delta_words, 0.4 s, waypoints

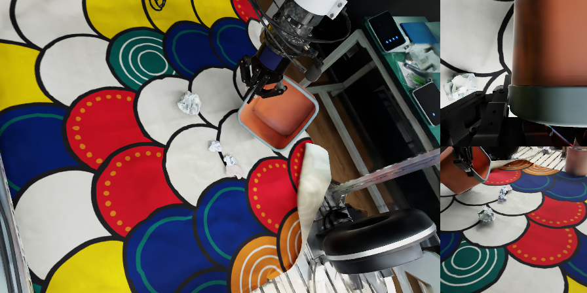R 305 525 426, 5 99 -14, 77 -13 -63, 9. Camera 659, 36 83 43, 92 -39 0

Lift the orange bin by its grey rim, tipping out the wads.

R right 1 up 19 away 19 tipnear 15 ccw 6 tipleft 9 close 9
